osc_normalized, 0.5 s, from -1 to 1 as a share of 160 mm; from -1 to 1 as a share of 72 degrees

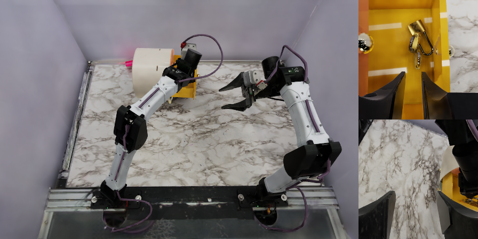R 284 -116 331, -6 98 -18, 93 12 34, 59. L 513 6 188, 81 -9 -58, -10 -100 1, 23. Camera -154 49 962, 49 -1 -87, -1 -100 0

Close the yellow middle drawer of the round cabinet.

[-0.003, 0.005, 0.008, 0.004, 0.000, 0.000, -0.30, -0.089, 0.002, 0.317, -0.003, -0.004, 0.001, 0.50]
